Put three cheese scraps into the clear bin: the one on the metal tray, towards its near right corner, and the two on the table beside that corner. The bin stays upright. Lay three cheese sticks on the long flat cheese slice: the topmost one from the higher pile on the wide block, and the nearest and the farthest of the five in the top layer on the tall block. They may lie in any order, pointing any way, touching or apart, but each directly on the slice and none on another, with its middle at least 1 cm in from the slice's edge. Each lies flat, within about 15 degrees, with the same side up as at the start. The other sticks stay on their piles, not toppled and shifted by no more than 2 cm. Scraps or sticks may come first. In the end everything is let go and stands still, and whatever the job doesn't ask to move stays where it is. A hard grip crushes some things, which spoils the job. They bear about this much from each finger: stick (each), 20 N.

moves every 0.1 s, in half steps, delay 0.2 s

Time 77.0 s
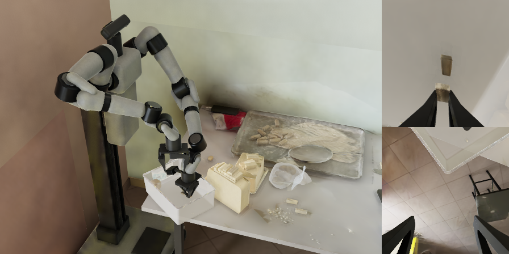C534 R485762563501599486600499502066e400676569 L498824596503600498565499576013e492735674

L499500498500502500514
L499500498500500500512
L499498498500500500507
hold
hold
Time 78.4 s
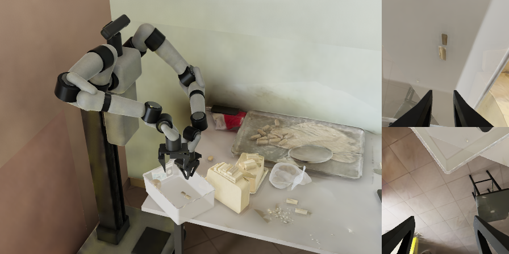C534 R485762563501599486600499502066e400676569 L499798599503600494565502576023e500726685

L529496549497492497500
L529496553493492498500
L542500572494490496500
L540504553499490496500
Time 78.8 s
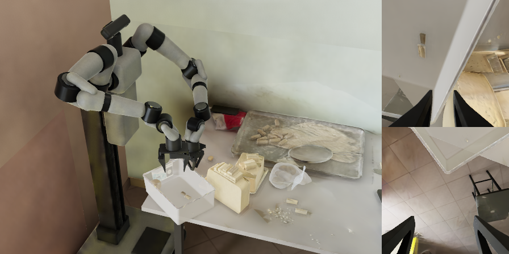C534 R485762563501599486600499502066e400676569 L503795609505599491560504580023e503724698

L537502548497490497500
L539498547492490497500
L552502564492488495500
L541508553496490495500
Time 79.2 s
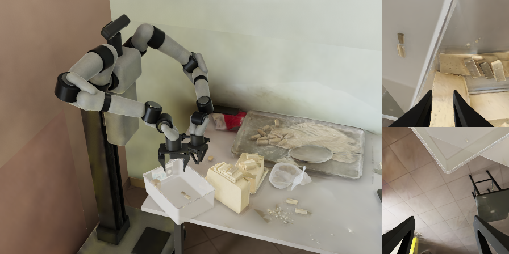C534 R485762563501599486600499502066e400676569 L509795619507599488556507583023e503721709

L539508545494490496500
L541506540490490497500
L555508556492486495500
L543510546496488495500
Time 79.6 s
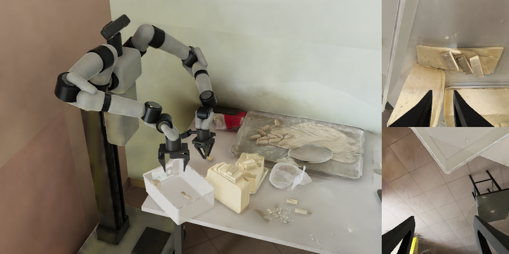C534 R485762563501599486600499502066e400676569 L517796627510598484551509585023e502719718

L537510542495490498500
L543506539490490497500
L558508557492486495500
L540510545497490497500
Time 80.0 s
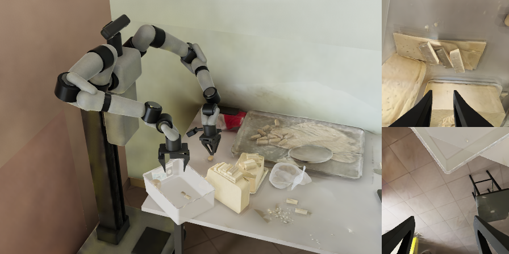C534 R485762563501599486600499502066e400676569 L525798635513597480545512588023e500718726

L537510542495490498500
L544510543490490497500
L558512562492486495500
L541512546497490497500
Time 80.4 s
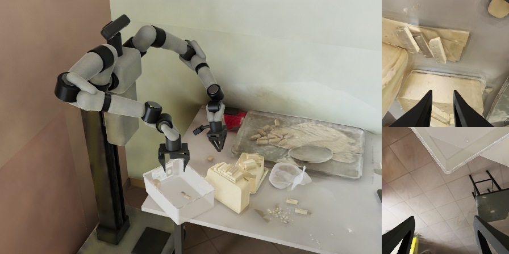C534 R485762563501599486600499502066e400676569 L534799643517595475540517590023e498717731

L540512538494488496500
L550514537490486495500
L560518550489484493500
L540516543496488495500
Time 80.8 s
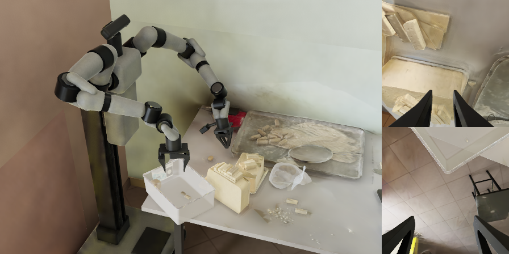C534 R485762563501599486600499502066e400676569 L543800650522593471533521592023e497716735

L536524523497492499500
L552532508495494498500
L560536505495494498500
L530528499
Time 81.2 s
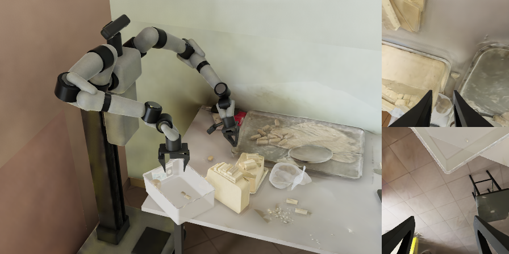C534 R485762563501599486600499502066e400676569 L555804658528590468525525593023e496718736

L520524486496498500500
L523522483
L523524487496496500500
L517520489
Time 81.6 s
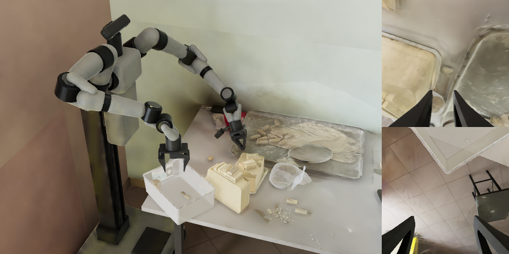C534 R485762563501599486600499502066e400676569 L563810658530589467523527594023e497723731

L514516491
L510512492498500501500
L508508493
L507510495498500501500
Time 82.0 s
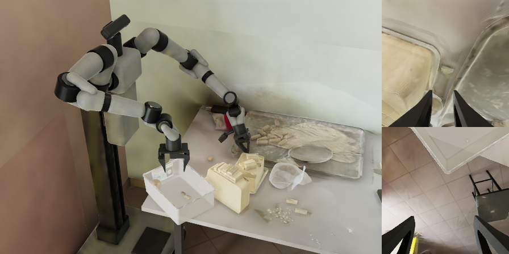C534 R485762563501599486600499502066e400676569 L567813657531589466521529594023e498727727

L507510495497498499500
L507510495
L507508495
L505502496
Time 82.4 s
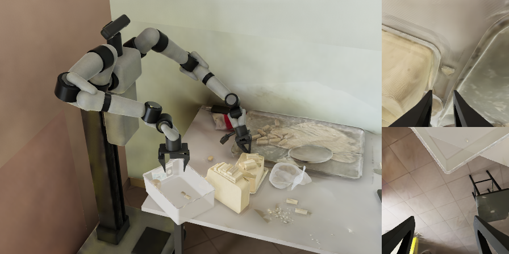C534 R485762563501599486600499502066e400676569 L568815656532588465520530593023e499728725

hold
hold
hold
L502504495502500499477
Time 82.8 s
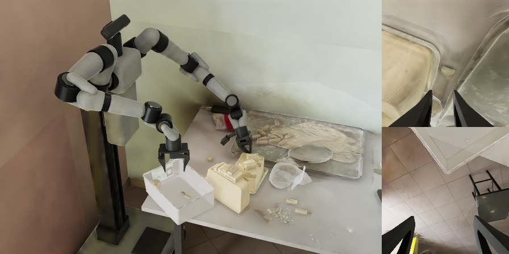C534 R485762563501599486600499502066e400676569 L569816655532588465520530593023e499729723

L505508492502500499477
L503506492502500499491
L505506496
L506510498
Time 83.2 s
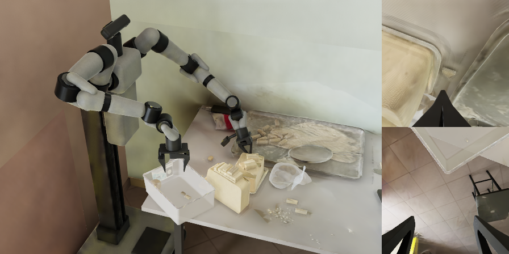C534 R485762563501599486600499502066e400676569 L570817654532588466520529594000e499730722

L506510498
L504510494
L503512497
L503510497
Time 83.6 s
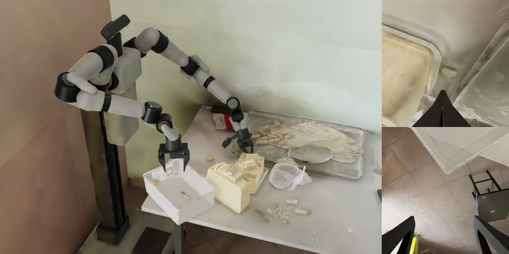C534 R485762563501599486600499502066e400676569 L571818654533588466520529594000e500730720

L503512497
L506512498
L503510497
L505508496
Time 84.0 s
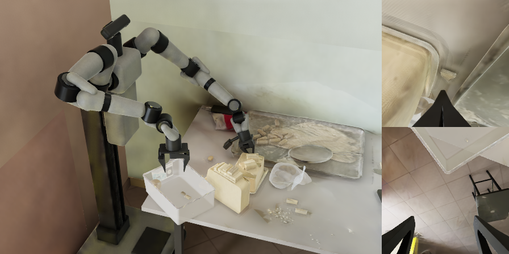C534 R485762563501599486600499502066e400676569 L573820653533588466520529594000e500731717

L507508495
L507506495
L509504495
L509504496
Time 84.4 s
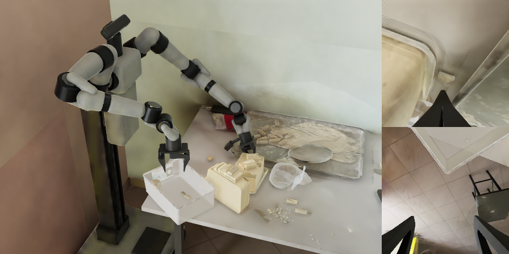C534 R485762563501599486600499502066e400676569 L574822653533588466519529594000e500732713

L509502496
L507496495
L504494494
L502496499
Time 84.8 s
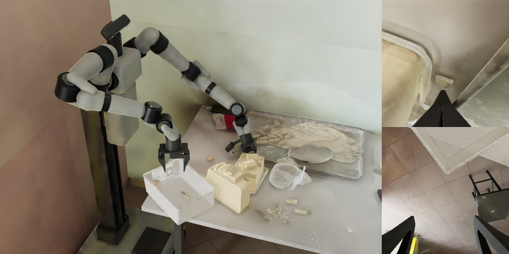C534 R485762563501599486600499502066e400676569 L575824653532588466519529594000e501733710

L502496499
L502496499
L502496499
L502496499
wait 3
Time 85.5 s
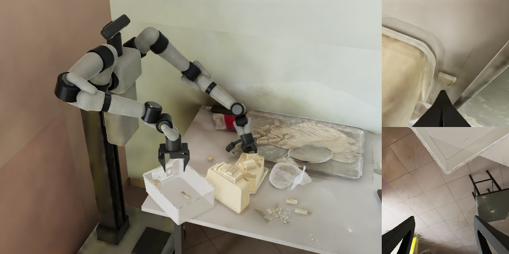C534 R485762563501599486600499502066e400676569 L576823652533588466520529594000e501733709

hold
L499506503
L498510505
L498510505
L499512503
L498516501
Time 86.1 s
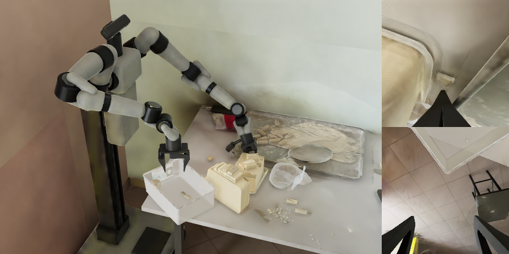C534 R485762563501599486600499502066e400676569 L576823653532588466520529594000e501733709

L496514500
L500500500
L500500500
hold
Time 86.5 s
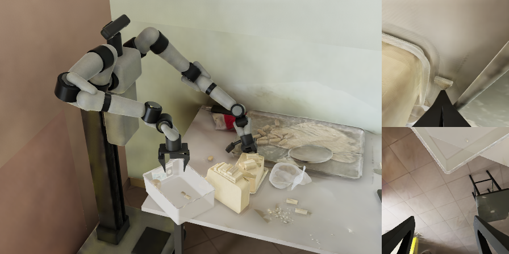C534 R485762563501599486600499502066e400676569 L576825653532588466520529594000e501733708

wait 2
L498502501
L498506501
L497510503
L496514501
L497518503
L496520506
L500500500
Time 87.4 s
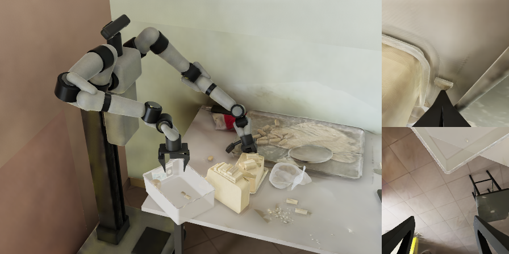C534 R485762563501599486600499502066e400676569 L576825653532588466520529593000e501733707

L500500500500500500500
hold
hold
hold
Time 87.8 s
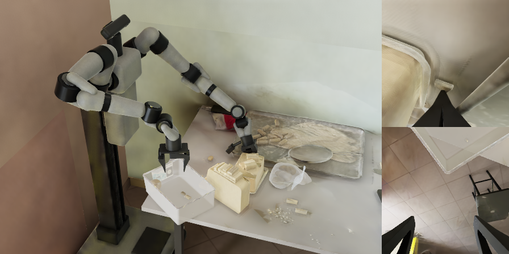C534 R485762563501599486600499502066e400676569 L576826652533588465520529593000e501734707

L493510505
L488518509
L476520511
L465520515
L460522524
L461520528
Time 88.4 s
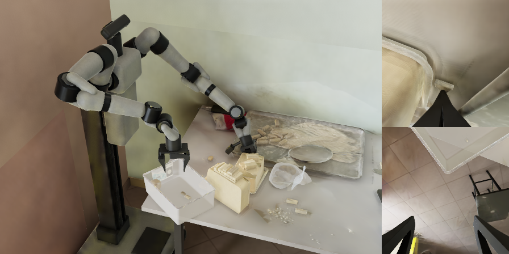C534 R485762563501599486600499502066e400676569 L575825652534587464522530593000e500734708

L462520529
L460520530
L475498524
L490474519
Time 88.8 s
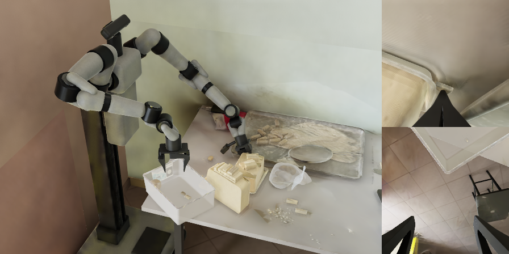C534 R485762563501599486600499502066e400676569 L569825653534586463522531592000e498735717

L512478508
L525486499504500499500
L522496491
L511498489
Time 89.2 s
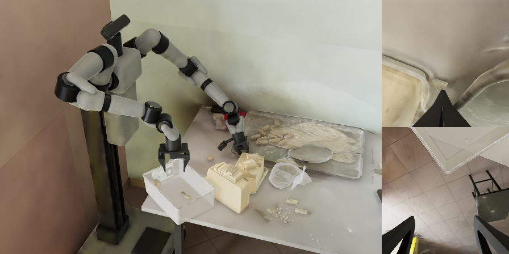C534 R485762563501599486600499502066e400676569 L567824656532588465520530593000e498733722

L510496492
L512496493502500499500
L515496490
L515496490
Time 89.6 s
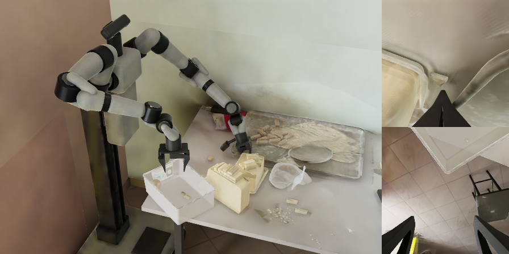C534 R485762563501599486600499502066e400676569 L570824656533588467520528594000e499733718

L514498491502502499500
L508498493
L504496494
L503496497
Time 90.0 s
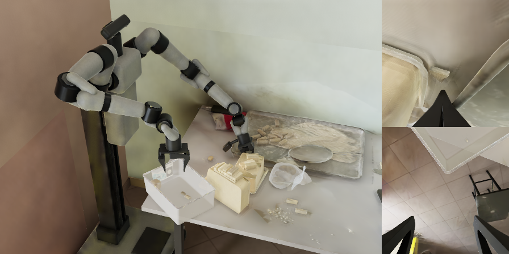C534 R485762563501599486600499502066e400676569 L572824654533589468520527594000e500733714

L502496499
L502496499
hold
hold
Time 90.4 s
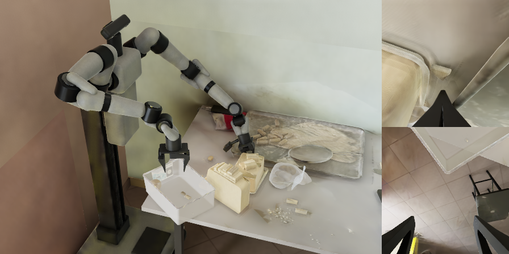C534 R485762563501599486600499502066e400676569 L573824654533589468520527594000e500733714

L503504497494500502500
L504508494489500504500
L500508494493500505500
L494512496
L497514497
L498516501
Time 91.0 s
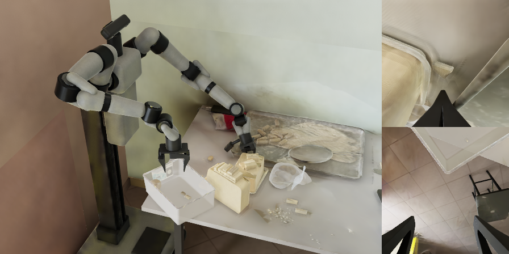C534 R485762563501599486600499502066e400676569 L574824653531588463520532593000e500733711

L496516501
L496518506
L497520508
L500500500500500500500
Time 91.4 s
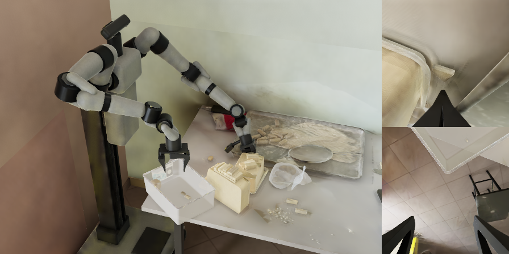C534 R485762563501599486600499502066e400676569 L574825653531587463521532592000e501734709

L500500500
hold
L497506503
L499504503
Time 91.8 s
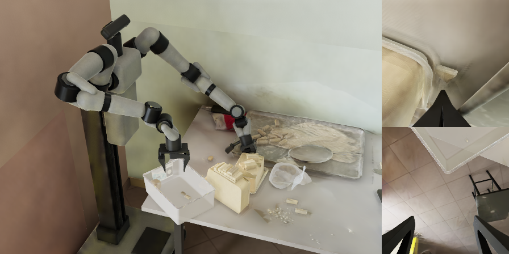C534 R485762563501599486600499502066e400676569 L575826652531587462521533592000e501734708

L499504503
L494510502
L490516502
L494512500
L494510500
L493510503
L489512506
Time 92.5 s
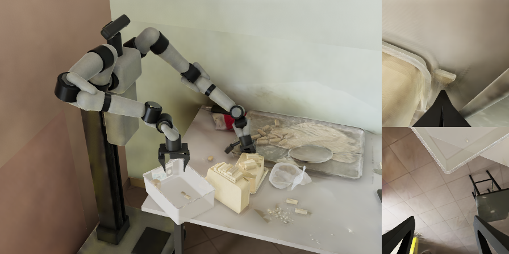C534 R485762563501599486600499502066e400676569 L574826652531587462521533592000e500734708

L484514508
L481514512
L478514515
L476514516
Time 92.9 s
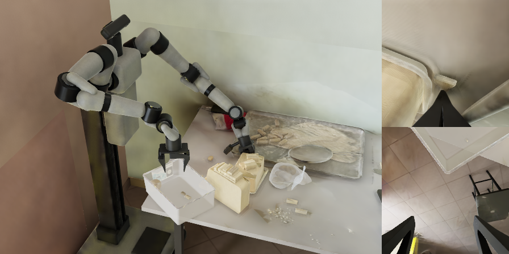C534 R485762563501599486600499502066e400676569 L573827652532587462522533592000e500735710

L475516518
L475516518
L471516520
L468516518
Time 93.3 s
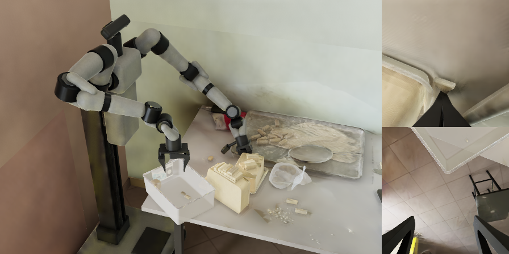C534 R485762563501599486600499502066e400676569 L570827653532586461522533592000e499735714

L465516520
L463516521
L457516523
L455516523
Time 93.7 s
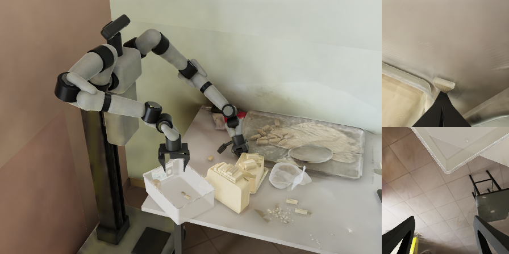C534 R485762563501599486600499502066e400676569 L566827654532586461522533592000e497735720

L454516524
L455516521
L454518524
L453516522
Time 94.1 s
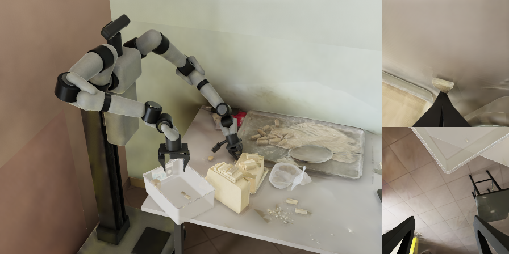C534 R485762563501599486600499502066e400676569 L559827655532586461522533592000e495734727

L470494518
L488472513
L497468508516506503500
L499470503529512502500
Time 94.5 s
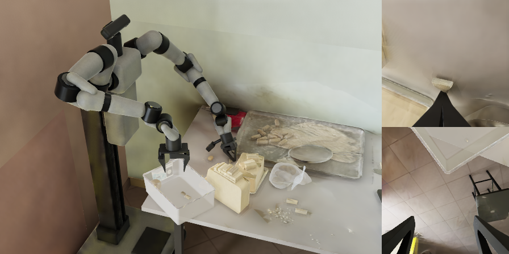C534 R485762563501599486600499502066e400676569 L552826658531587462521533592000e493732732

L498472494531514503500
L492474484529516504500
L490476485529516504500
L493478494531514503500
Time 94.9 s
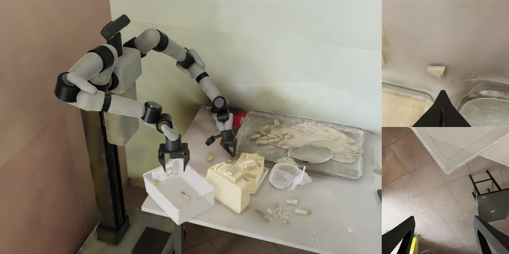C534 R485762563501599486600499502066e400676569 L551821660526594478528515595000e496726731

L498486494518508502500
L500492489
hold
L496502501
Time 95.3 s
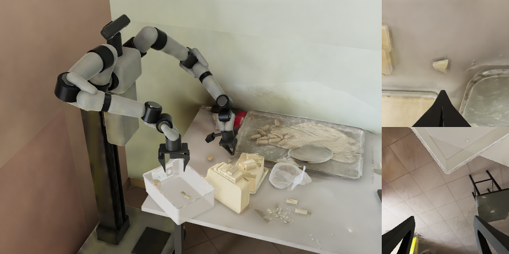C534 R485762563501599486600499502066e400676569 L550818658524597491535500594000e499724725

hold
hold
hold
hold
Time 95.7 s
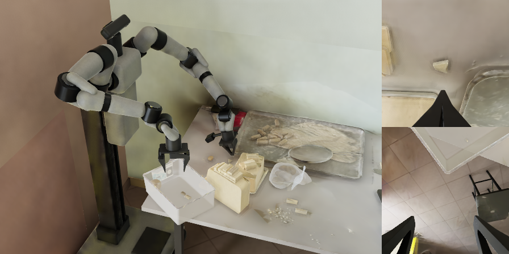C534 R485762563501599486600499502066e400676569 L550818659523597491535500594000e499724725

L492502501499486496533
L486504503497474493533
L482510503498476494524
L483520513501480497506
L492524507499488498500
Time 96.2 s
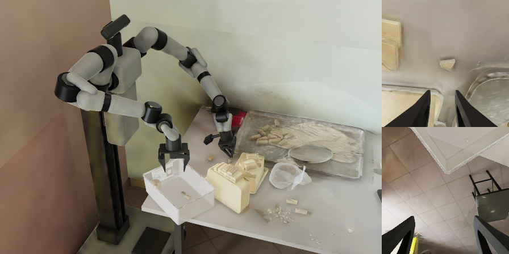C534 R485762563501599486600499502066e400676569 L548817657527596492526500597030e498724727

L495528504
L498526501
L501522497
L501516491
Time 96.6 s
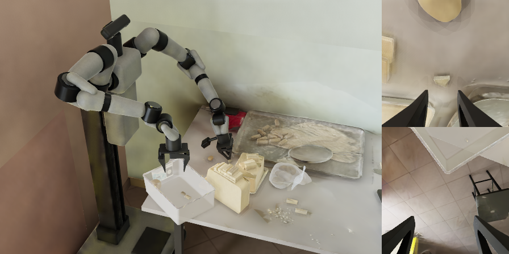C534 R485762563501599486600499502066e400676569 L546821659528596495518499598033e497726728

L501510491
L500510496
L502512495
L500514496
